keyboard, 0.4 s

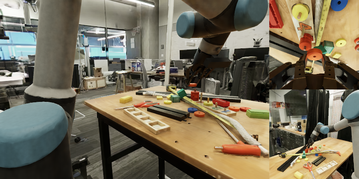R 255 110 674, -14 84 53, -97 0 -26, 33. Camera 218, 0 21 98, 100 2 0

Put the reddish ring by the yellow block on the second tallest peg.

> d21 f15 s11 i1 q2 x33
